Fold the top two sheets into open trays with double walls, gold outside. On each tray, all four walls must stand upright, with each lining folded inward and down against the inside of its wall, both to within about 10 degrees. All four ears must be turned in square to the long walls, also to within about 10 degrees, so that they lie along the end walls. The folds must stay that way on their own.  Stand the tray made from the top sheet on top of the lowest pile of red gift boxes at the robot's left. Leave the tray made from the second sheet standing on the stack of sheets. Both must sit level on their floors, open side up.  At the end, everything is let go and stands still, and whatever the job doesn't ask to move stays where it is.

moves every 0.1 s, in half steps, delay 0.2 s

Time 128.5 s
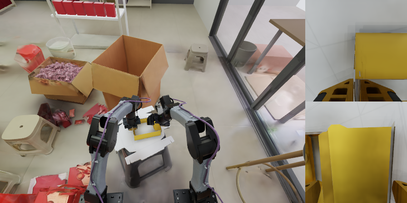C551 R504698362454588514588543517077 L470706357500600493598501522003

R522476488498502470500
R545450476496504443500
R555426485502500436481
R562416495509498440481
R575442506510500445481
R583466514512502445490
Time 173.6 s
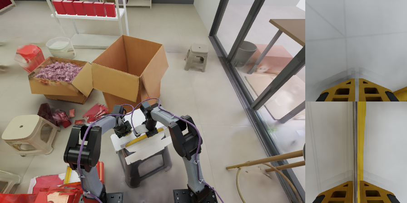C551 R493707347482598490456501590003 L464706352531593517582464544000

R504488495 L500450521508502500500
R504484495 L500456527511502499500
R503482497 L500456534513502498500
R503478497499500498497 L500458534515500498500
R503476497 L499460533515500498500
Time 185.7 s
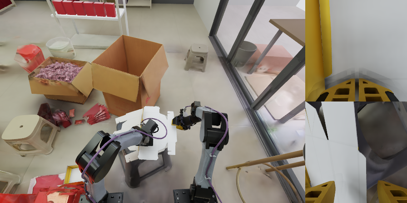C551 R536711367434574512574567491043 L490711339507594535600496493000

R508446509509502492493 L499534462486506506500
R513432512509502492493 L498534464485506508500
R509422511506504487488 L498534464485506508500
R504418507503506484491 L496534463483506507500
R505424506502508473485 L496534463483506507500
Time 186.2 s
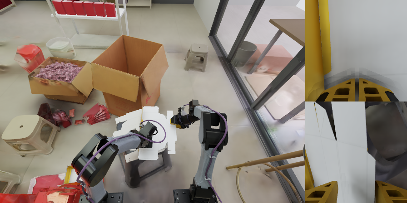C551 R535707368435575513574566492033 L490711338507593537600495493000

R503430503498510464489 L498532466484506506500
R491446503499506468494 L491536468483504507500
R481460501499502475500 L486540469483502507500
R482472499499500481500 L484544470483502509500
R484474499500500485500 L484546470483502509500
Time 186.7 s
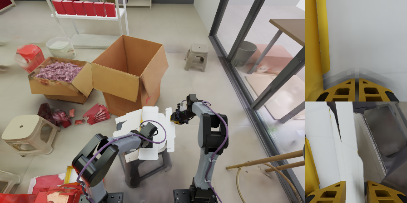C551 R532700369445582513582557490019 L490711337507593537600496492000

R491472503502502486500 L482546470482502511500
R493472504503502489500 L479548471482502511500
R493472504503500489500 L478550470480500511500
R492472506503500489500 L478552470480500511500
R491472508503500489500 L476554470480500513500
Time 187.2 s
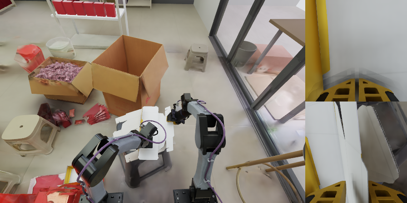C551 R527701368447584510584554490019 L490711337507593537600496492000

R496474507503500489500 L476554470480500513500
R503478505503500489500 L476554470480500513500
R509480505503502490500 L476554470480500513500
R511480505503502490500 L476554470480500513500
R511480505503502490500 L476554470480500513500
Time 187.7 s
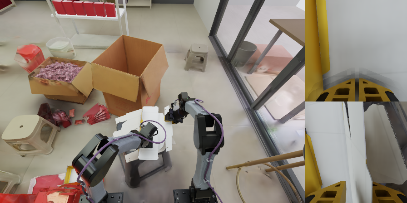C551 R525700368448585510585552491019 L490711337507593537600496492000

R511480505503502490500 L476554470480500513500
R509482505504502493500 L476554470480500513500
R506486502504502495500 L476554470480500513500
R504486501 L476554470480500513500
R502486501 L476554470480500513500
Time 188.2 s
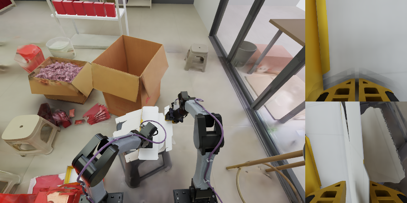C551 R526699369451587510586550490018 L490711337507593537600496492000

R500490500 L476554470480500513500
R500496500 L476554470480500513500
L476554470480500513500
L476554470480500513500
L476554470480500513500
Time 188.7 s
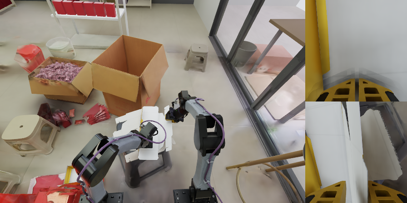C551 R526697369452587512587549491018 L490711337507593537600496492000

R501522498497494510493 L476554470480500513500
R501540496493488517493 L476554470480500513500
R502538494491490502485 L476554470480500513500
R500536492490494485488 L476554470480500513500
R505536491487500473500 L476554470480500513500
R515542492485504466500 L476554470480500513500
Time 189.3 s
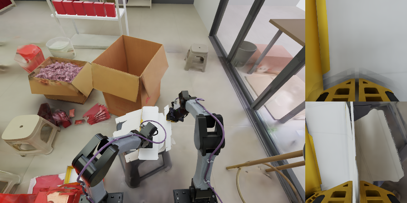C551 R526697369451586511587550495002 L490711337507593537600496492000

R522548488483506453500 L476554470480500513500
R527554485480508440500 L476554470480500513500
R530552484479508429499 L476554470480500513500
R534552483479508423499 L476554470480500513500
R537550480479508417499 L476554470480500513500
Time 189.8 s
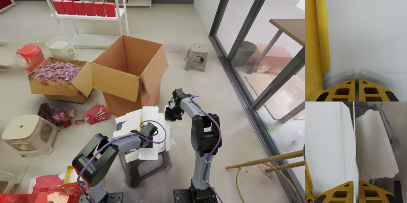C551 R524696369472596510596528495002 L490711337507593537600496492000

R542550479480508413499 L476554470480500513500
R542548477479508408499 L476554470480500513500
R547546476479506404499 L476554470480500513500
R537550482481504409499 L476554470480500513500
R527554485484502414499 L476554470480500513500
